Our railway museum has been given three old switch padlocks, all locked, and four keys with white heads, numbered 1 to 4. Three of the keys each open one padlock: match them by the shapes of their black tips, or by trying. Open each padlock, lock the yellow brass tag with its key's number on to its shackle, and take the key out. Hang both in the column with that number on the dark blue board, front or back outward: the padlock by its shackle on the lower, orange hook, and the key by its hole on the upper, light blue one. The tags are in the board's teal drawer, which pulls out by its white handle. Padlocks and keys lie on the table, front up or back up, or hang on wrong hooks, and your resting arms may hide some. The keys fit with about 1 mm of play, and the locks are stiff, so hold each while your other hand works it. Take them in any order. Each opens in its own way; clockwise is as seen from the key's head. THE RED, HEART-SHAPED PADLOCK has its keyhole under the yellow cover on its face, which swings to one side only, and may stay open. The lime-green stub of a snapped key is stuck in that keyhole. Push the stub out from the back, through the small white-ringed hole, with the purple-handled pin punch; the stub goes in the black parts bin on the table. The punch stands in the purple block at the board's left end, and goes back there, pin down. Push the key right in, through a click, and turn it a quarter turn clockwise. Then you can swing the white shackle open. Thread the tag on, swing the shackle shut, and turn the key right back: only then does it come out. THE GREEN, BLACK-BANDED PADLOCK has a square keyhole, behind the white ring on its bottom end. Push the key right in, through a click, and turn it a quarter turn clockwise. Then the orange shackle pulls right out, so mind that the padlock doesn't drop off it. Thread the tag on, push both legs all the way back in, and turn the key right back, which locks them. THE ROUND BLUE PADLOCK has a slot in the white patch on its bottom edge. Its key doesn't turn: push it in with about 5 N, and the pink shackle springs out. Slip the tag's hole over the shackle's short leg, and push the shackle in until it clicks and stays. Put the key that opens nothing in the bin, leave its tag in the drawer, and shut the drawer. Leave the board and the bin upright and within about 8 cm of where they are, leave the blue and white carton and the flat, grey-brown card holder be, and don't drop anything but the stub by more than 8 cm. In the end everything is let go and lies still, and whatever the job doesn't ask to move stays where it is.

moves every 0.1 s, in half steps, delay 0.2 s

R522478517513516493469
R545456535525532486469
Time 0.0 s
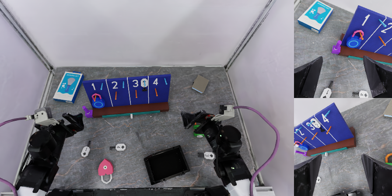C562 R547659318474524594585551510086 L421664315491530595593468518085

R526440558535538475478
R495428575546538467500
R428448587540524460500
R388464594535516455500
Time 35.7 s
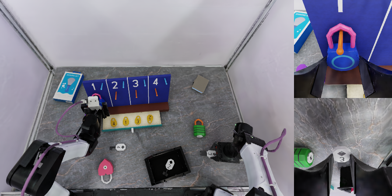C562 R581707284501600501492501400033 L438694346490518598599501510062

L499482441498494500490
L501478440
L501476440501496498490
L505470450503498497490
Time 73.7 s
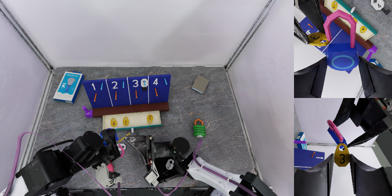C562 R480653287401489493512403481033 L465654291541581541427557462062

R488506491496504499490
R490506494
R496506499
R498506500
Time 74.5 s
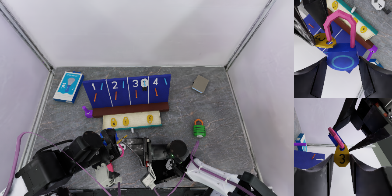C562 R478653285401489494512402482033 L465654291542581542427557462062

R500506500
R500506502
R502506500
R501504498
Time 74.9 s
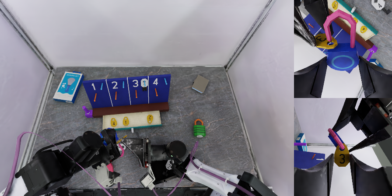C562 R477653285401489495512402482033 L465654291542581542427557462062

R501504498
hold
hold
hold
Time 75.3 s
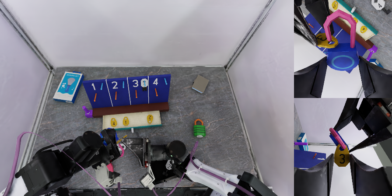C562 R477654285401489496511402483033 L465654291542581542427557462062

R505500495 L500500502
R508498492 L503500503
R506496492
R503496495
hold
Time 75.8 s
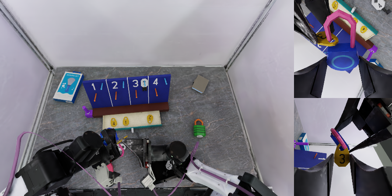C562 R478654285401490496511402483033 L465654291542581542427557462062

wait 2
R504502499 L500500502
R508502498 L503500503
R511504493
R514502489
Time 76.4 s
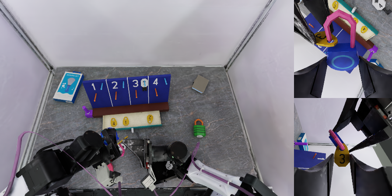C562 R478654284401490496511402483033 L466654291542581542427557462062

R513502485
R513502487
R508500490
R505500495
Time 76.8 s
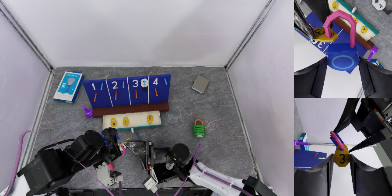C562 R480654283401490496511402483033 L466654291542581542427557462062

hold
hold
hold
R503500495
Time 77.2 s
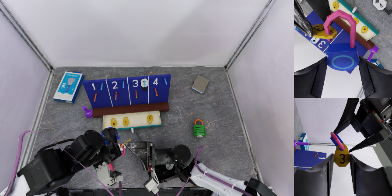C562 R481654282401489496511402483033 L466654291542581542428557462062

R504502493
R504502493
R503500495
hold
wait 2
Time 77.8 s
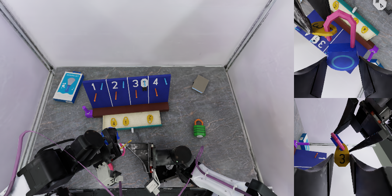C562 R482654281401489496511402483033 L466654291542581542428557462062

R500500500500500500516
R500500500500500500516
R500500500500500500516
hold
hold
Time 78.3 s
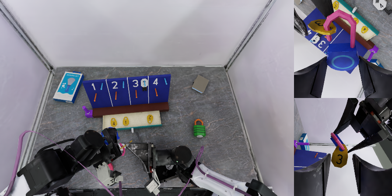C562 R482654281401489496511402483048 L466654291542581542428557462062

hold
R516502500
R533504503
R550506503
R556504503
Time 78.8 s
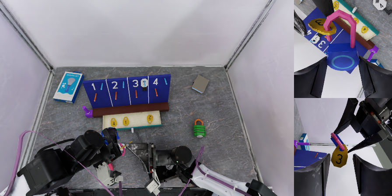C562 R483655281401490496511402483048 L466654291542581542428557462062

R541494501491496506460 L472518486488486509490
R524486497482494510460 L444536472475474518490
R517486502457494516464 L429550449456454524490
R525488509435498521493 L422556430441438528490
